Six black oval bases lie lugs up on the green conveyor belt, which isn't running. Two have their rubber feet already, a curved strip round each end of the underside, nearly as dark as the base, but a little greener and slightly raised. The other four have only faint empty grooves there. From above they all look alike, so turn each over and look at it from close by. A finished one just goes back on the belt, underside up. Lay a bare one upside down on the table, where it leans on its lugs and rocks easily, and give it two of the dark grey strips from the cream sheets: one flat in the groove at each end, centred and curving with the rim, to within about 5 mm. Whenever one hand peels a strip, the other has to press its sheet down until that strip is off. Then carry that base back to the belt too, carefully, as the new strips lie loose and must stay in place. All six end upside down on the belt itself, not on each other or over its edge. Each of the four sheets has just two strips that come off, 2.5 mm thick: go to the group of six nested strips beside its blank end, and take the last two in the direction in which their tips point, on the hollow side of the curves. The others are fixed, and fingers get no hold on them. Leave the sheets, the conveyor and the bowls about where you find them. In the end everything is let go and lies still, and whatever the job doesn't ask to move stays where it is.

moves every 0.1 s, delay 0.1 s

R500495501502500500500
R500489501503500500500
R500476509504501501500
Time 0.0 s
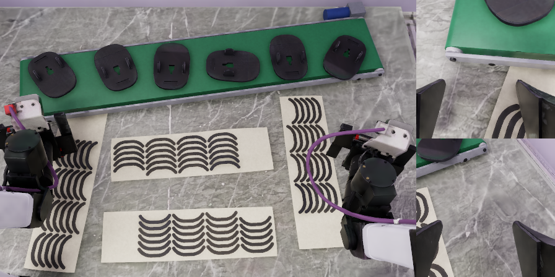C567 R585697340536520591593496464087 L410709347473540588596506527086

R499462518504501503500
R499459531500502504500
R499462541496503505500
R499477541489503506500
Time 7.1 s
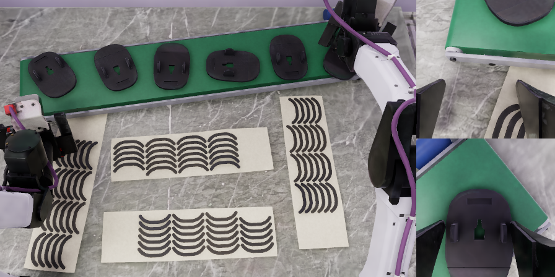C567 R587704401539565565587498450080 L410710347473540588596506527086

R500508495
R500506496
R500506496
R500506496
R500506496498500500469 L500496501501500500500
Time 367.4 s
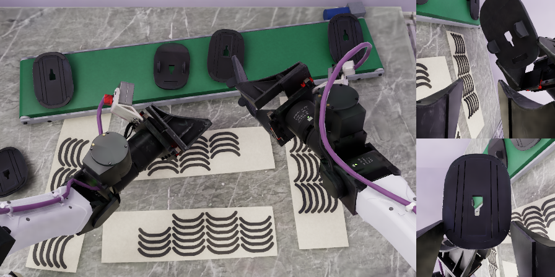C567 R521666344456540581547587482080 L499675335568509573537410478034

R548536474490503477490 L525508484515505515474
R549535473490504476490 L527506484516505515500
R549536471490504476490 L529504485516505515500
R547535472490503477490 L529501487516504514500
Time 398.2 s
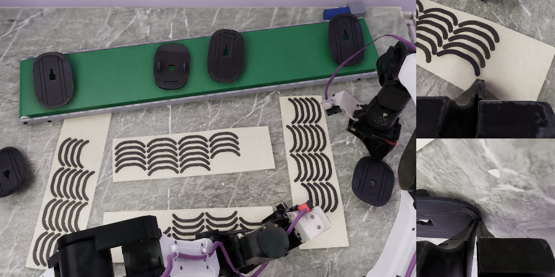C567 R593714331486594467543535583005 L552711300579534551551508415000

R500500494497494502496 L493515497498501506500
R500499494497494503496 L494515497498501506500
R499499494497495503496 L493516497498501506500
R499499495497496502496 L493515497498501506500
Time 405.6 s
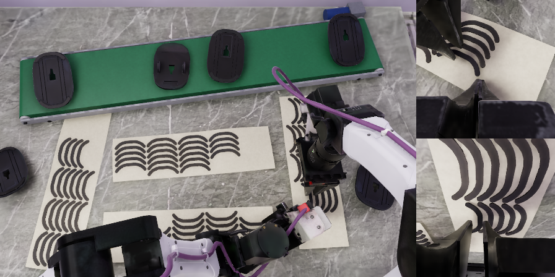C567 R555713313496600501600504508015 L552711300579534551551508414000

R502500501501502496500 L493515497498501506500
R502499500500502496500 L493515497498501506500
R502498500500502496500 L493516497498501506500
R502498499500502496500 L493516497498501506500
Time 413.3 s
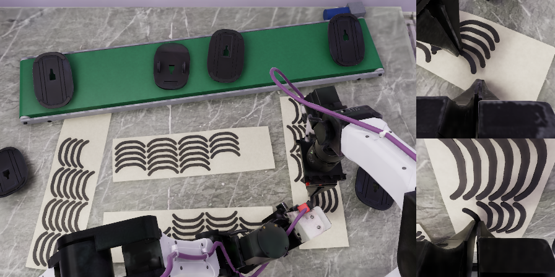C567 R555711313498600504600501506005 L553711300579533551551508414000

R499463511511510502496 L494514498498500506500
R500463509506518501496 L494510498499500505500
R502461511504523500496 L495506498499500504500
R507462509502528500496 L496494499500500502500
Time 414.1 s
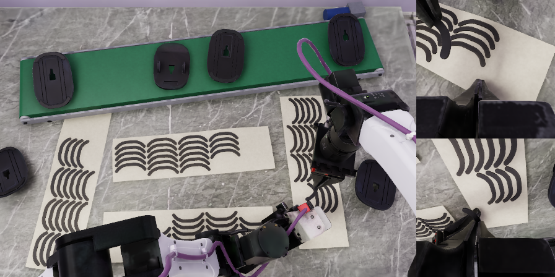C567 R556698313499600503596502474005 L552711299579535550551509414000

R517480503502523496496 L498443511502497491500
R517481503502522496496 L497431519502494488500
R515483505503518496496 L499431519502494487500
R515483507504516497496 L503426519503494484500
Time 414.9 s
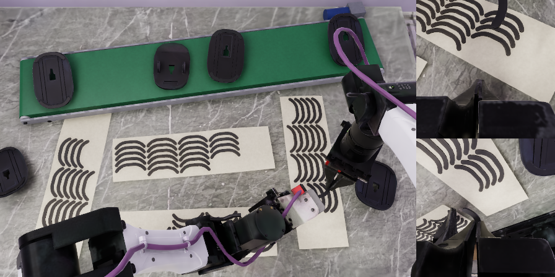C567 R561693311501600495583496445005 L544706305572545552554511416000

R514486506504514496496 L498424526502490483500
R513487507504511497496 L504428521504492482500
R512487508505509497496 L508431517504494481500
R511488508506507497496 L512430515506495480500
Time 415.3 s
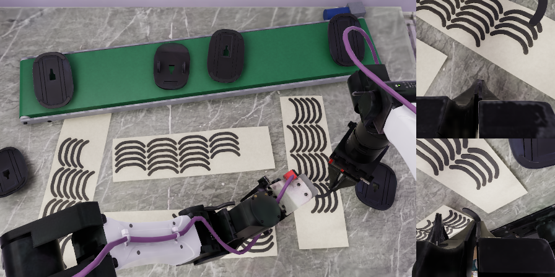C567 R563692310501600493578494438005 L539704309568548555558510419000

R513488507504510496496 L505426523505492481500
R513488507504510496496 L506426522505492480500
R512488507505508496496 L509425521506493480500
R510490508505506497496 L515427515507494479500
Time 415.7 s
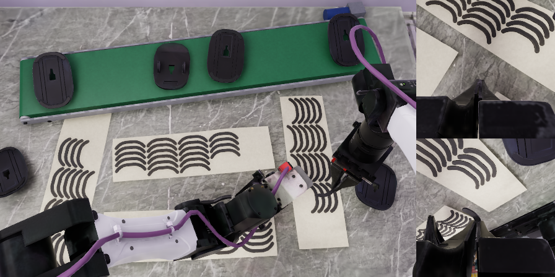C567 R563692310502600492575493434005 L536703312565550556561510421000

R509491508505504497496 L518431511507496480500
R509491508506504497496 L520431510507496479500
R509491508506503497496 L520430511508496479500
R512490506504508497496 L509427521507493480500
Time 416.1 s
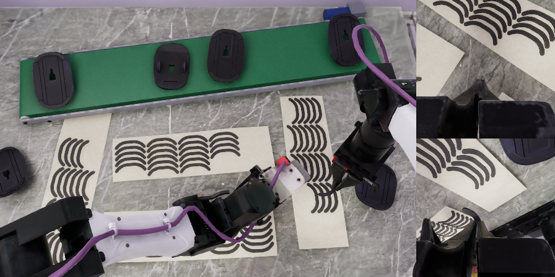C567 R564692310502600492573493432005 L535700313565550557562508422000

R512489504502512497496 L496434529505490484500
R510491501501511498496 L490453528502491489500
R509493497499512498496 L479472532499489495540
R508495495498514499496 L473486532496489500540
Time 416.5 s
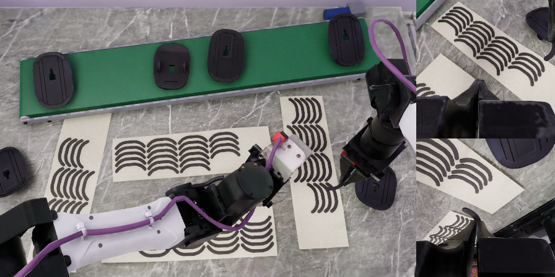C567 R568689312504600493566492425005 L536683320567538564568502427004

R510494495497516499496 L469489534495488502540
R508495496498513499496 L476486528497490500540
R508495496498513499496 L475484528497490500537
R507496495497514499496 L474485528497489500523
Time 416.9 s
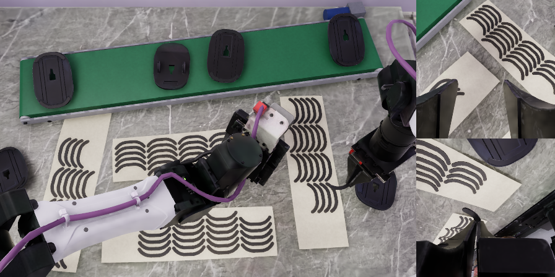C567 R570689311503599490555490417005 L528681330558543569576500436066

R509496495497516499496 L470486532496488500500
R507496495497514499496 L474487528497490500500
R507497495497514499496 L472488530497489500500
R507498495496514499496 L473489529497490500500
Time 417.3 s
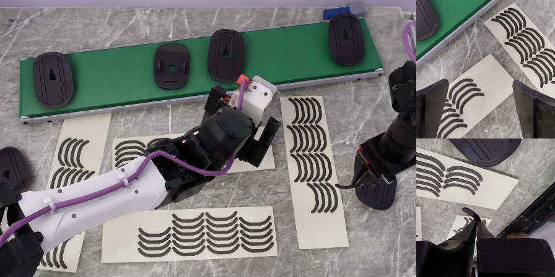C567 R573688310503599487542487410004 L520679339549547573583499444078

R509498495496516499496 L471489532496489501500
R507498495496513500496 L475492527497491500500
R507500495496514500496 L473496529496490501500
R507500494495514500496 L473503529495490502500
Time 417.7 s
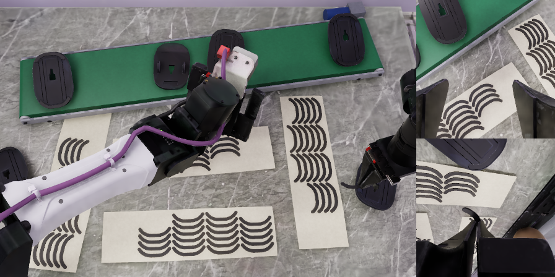C567 R576687309501599484529485405004 L511674348541549577589498454078

R508501494495516500496 L471504532494489503500
R506501495495513500496 L478508528495491502500
R505502495495513500496 L475517529493490504500
R505503495494514501496 L473522529492490504500
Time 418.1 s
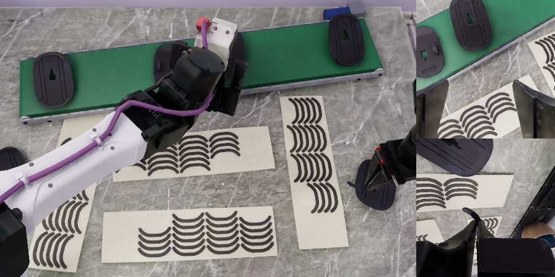C567 R579687307500598482515482403004 L503671358533551579593497464078

R507504494494516501496 L471520533492489504500
R505504494494514501496 L476517528494490503500
R504504494494514501496 L474519529494490503500
R504505494494515501496 L474522529493490504500
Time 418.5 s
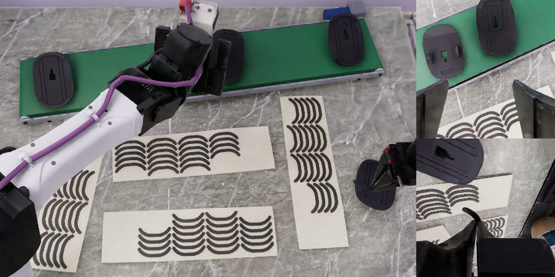C567 R582687307498598479501479402004 L495673367523557579597497474078

R505507493494517502496 L472525533493489504500
R504506493494514502496 L476524527494490504500
R503509492494514502496 L473529527494490504500
R502513491492516503496 L474532526494490503500
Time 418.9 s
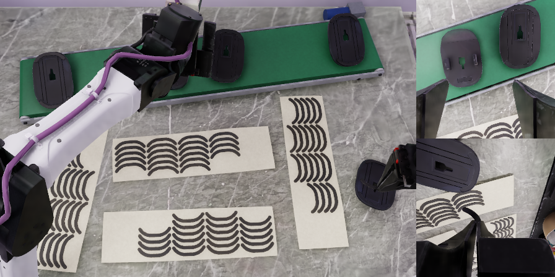C567 R585688306496597478486477404004 L488676376514561578599498484078

R503515490492517503496 L476533529494490503500
R500514490493513504496 L483529521495493503500
R499518490493512504496 L485530518496494503500
R498520492494511503496 L489528514497495502500
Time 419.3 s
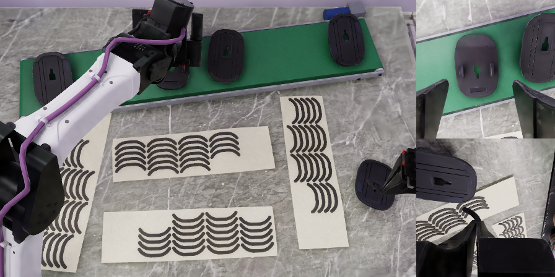C567 R588690305493597475473474407004 L482682383506565576600500492078

R499522493495511503496 L493527516498496502500
R498519495496508503496 L494524514499496501500
R497518497497506503496 L496521511499497501500
R496518497498504503496 L496517509
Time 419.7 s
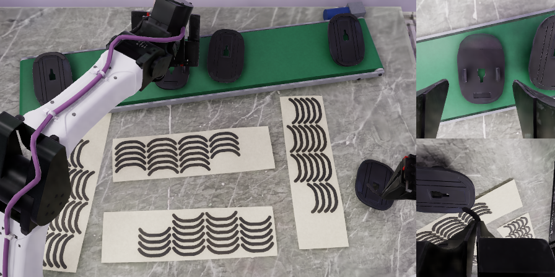C567 R589693303491596473465471411004 L481686385504566575600501494078

R495519496498503503496 L497514509
R495519496498502504496 L498515509
R495518497498502503496 L498515509
R495518497498501503496 L498514509
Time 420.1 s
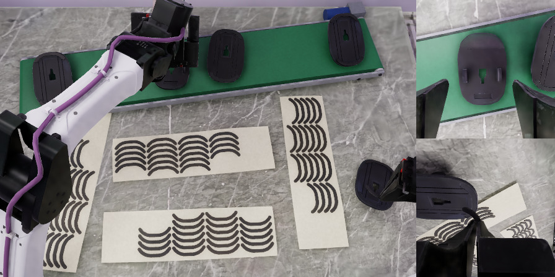C567 R589697303490596473463471412004 L480688385503567574600501495078

R494518497498501503496 L498512509
R494514496498501503496 L498511509
R494512496498501504496 L498511509
R494509496498501504496 L498510508
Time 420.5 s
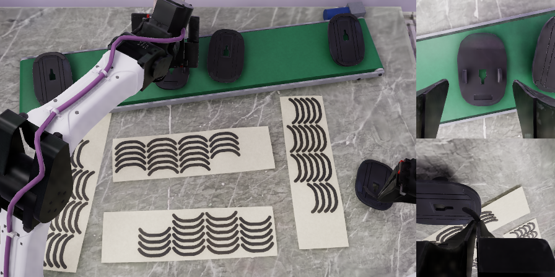C567 R589699304490596473462471412004 L480689386503567574600501495078

R494508495497501504496 L499506506
R493508494497500504496 L500500503
R493508494497500504496 L501496502
R494506495498500503496 L501496501
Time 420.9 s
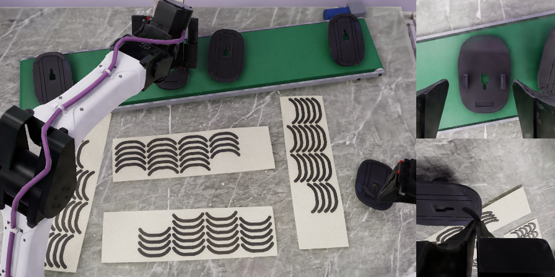C567 R589700304489596472462470412004 L480692387502567574600502496078

R496504498 L501497500
R498501500 L501498499
hold
hold
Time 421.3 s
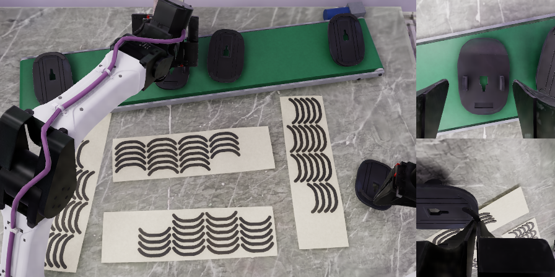C567 R588702303487595471462469413004 L480691388502566575600501497078

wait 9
R501501498498500500496
R502502498498501499496
R502505497496501499496
R503506497496501499496
R503508497495501499496
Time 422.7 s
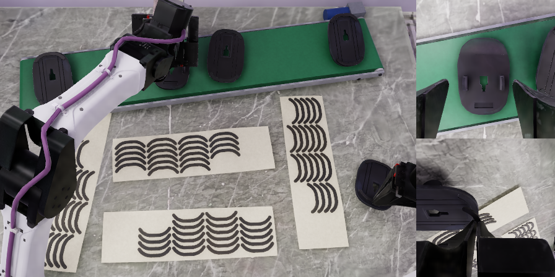C567 R587702303486594470463467413004 L480691388502566575600501497078

R503508498496501499496
R503507499497501499496
R503505500
R503503500
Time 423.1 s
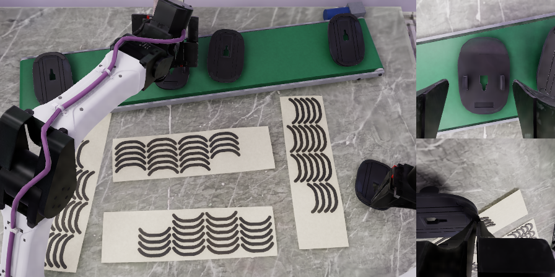C567 R587704302485593467463464414004 L480691388502566575600501497078

R503502500
R503502499
R503502499
R503501499
R503501500
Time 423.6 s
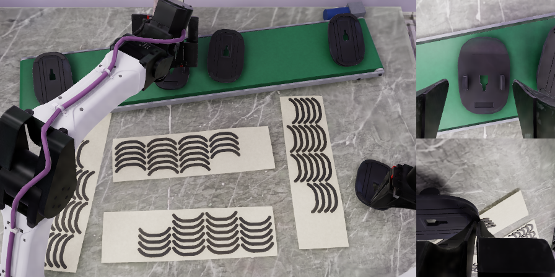C567 R587705302485593467463464415004 L480691388502566575600501497078

R502500500
hold
hold
hold
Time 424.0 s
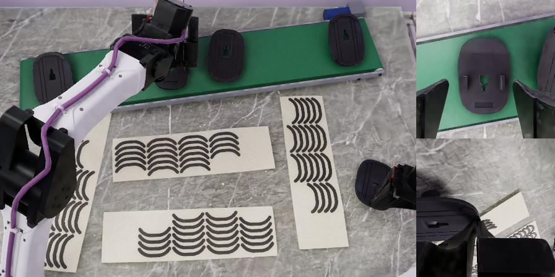C567 R588705302486593466462464415004 L480691388502566575600501497078

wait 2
R500500501500500500514
R500500501500500500508
R500500501500500500507
hold
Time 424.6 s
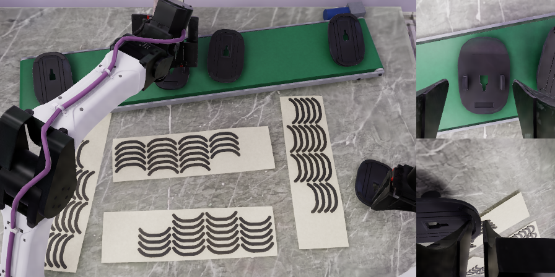C567 R588705302486593466462463415015 L480691388502566575600501497078

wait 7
R501498501
R501497501
R501490502504500498507
R501484503508500497507
R502470505514500494506
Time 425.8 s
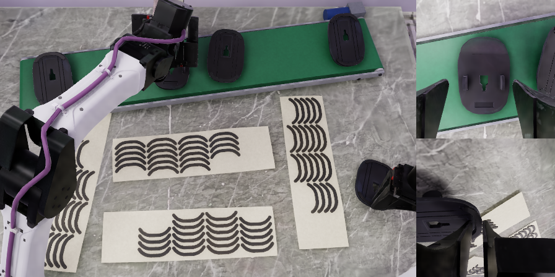C567 R588705302486593467461464415016 L480691388502566575600501497078

R503458506520500492500
R502457506522496490500
R501462504520493489500
R500477502515487489500
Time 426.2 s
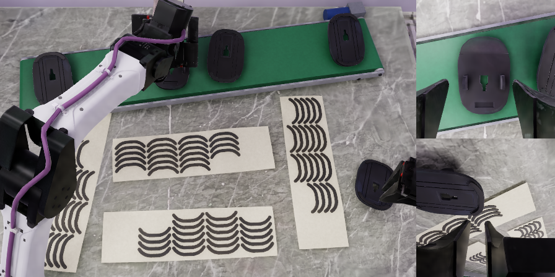C567 R589694305495599485459484410019 L480691388502567575600501497078

R500489501511481488500
R500497501509476486500
R500502500508474485500
R502502501509473484500
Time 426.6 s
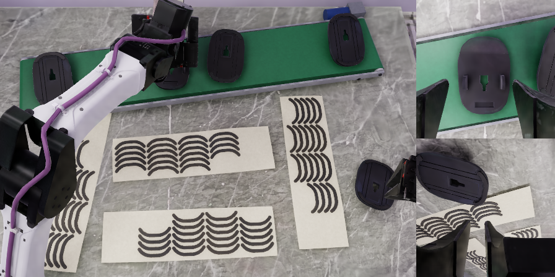C567 R589689305508600496472498404019 L480691388502567575600501497078

R503501503510473484500
R504500504510472483540
R504500505510472483540
R504500506510472483540
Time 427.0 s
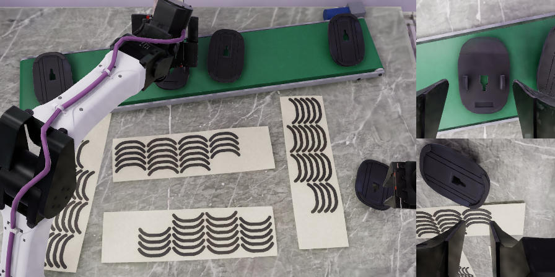C567 R588689304521598506495507400044 L480691388502566575600501497078

R505500507510472482529
R505500508511472482524
R505499509511472482512
R505498510511473482500
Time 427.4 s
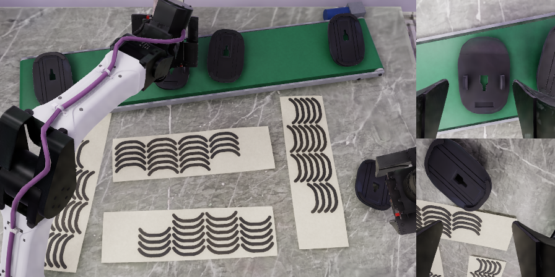C567 R588690303530594518522512403086 L480691388502566575600501497078

R505497511511473482500
R504497511512472482500
R504497511512472482500
R503496512512472482500
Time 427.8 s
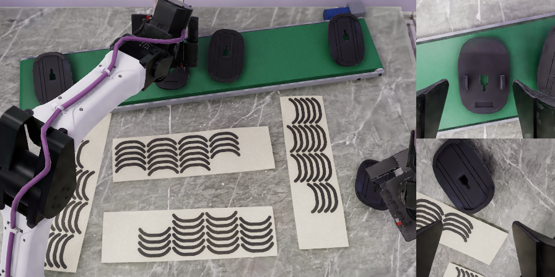C567 R588690303536587533546514412086 L480691388502566575600501497078

R503495513512472481500
R502495514512472481500
R502494514512472481500
R502493515513472482500
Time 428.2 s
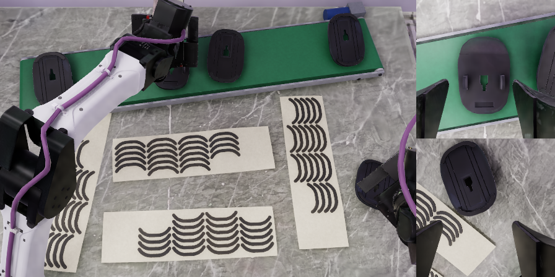C567 R588691303538579548568512427086 L480691388502566575600501497078

R500492515513472482500
R498496515512473484500
R497499515512474485500
R497506515510480489500
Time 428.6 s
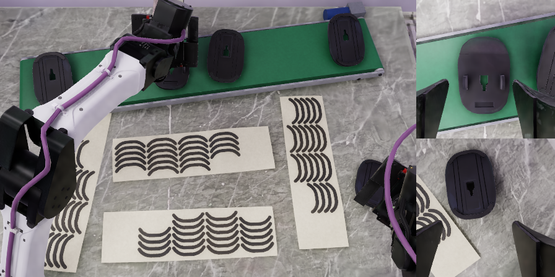C567 R588691303536570562584505446086 L480691388502566575600501497078

R497510515509485492500
R499509516508490495500
R499504515508493497500
R499501515509495498500
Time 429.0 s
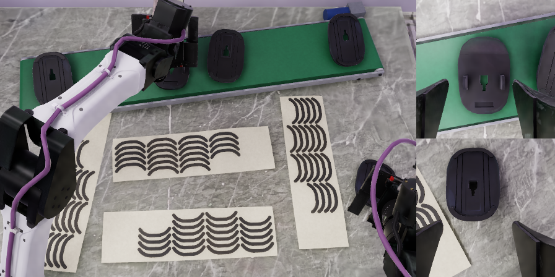C567 R587696304532567567590500456086 L480691388502566575600501497078

R499500515508496498500
R499502513508496498500
R499502512507496499500
R499502512507496499500
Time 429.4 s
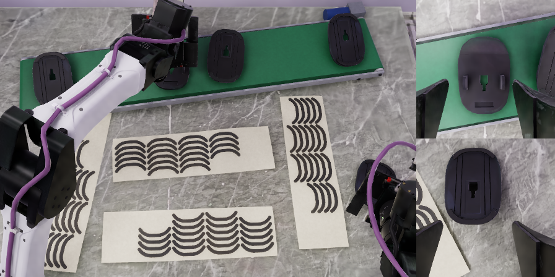C567 R587699304532566568590500457086 L480691388502566575600501497078

R499500512507497499500
R499500512507497499500
R499498512507497499500
R499497511507497499500
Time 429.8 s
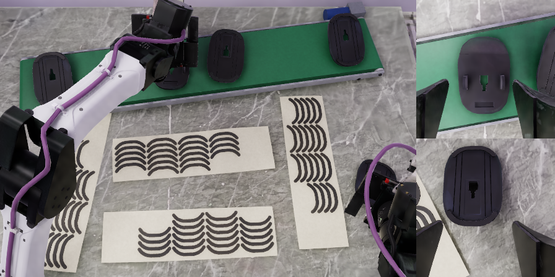C567 R587701304532566568590500457086 L480691388502566575600501497078

R499495511507497499500
R499495511507497499500
R499495510506497499500
R499495510506497499500
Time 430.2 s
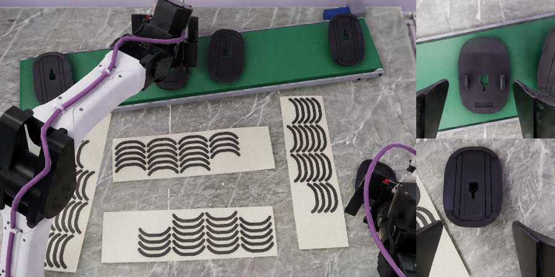C567 R587701305532565569591501458086 L480691388502566575600501497078

R499495509506497499500
R499495508505498499500
R500495506504499499500
R500496504
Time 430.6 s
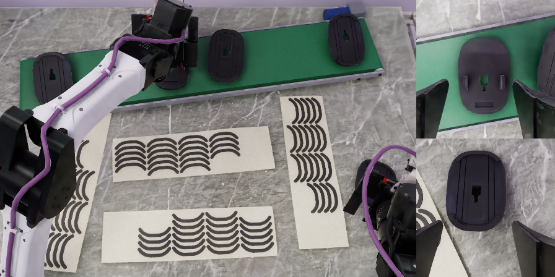C567 R587701306531563571591501460086 L480691388502566575600501497078

R500498502
hold
hold
hold
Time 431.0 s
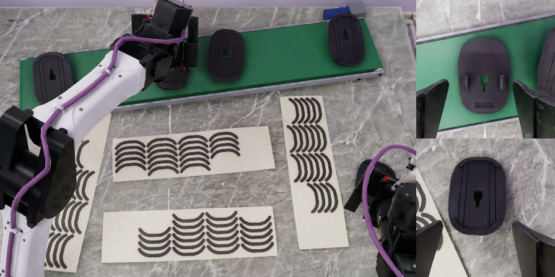C567 R587700307531561573592501460086 L480691388502566575600501497078

hold
R500503500 L501501500
R499504500498500501500 L502502499502500499500
R499508501497499501500 L503504499
R499510503496499502500 L503505500503499498500
R498513503495499502500 L506502503504499498500
R498514503494499501500 L507502504505499498500
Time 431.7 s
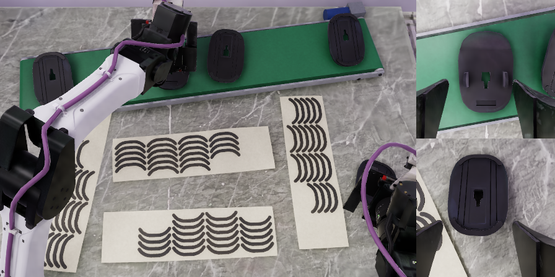C567 R587702308530564571592501460086 L479694386501567574600502497078

R499511502495500501500 L507502503504499498500
R500509502497500501500 L506504503503499499500
R501504502 L506505502
R500501502 L506509502501500500500
